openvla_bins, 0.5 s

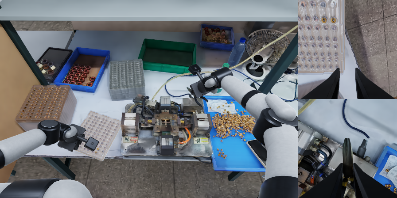R 217 -34 911, -26 20 95, 88 -36 32, 15. L -311 202 810, -8 60 80, -33 74 -59, 22. Camera 877, 0 -62 -78

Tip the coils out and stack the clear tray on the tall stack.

130 100 76 128 128 128 0 122 131 139 128 129 130 62
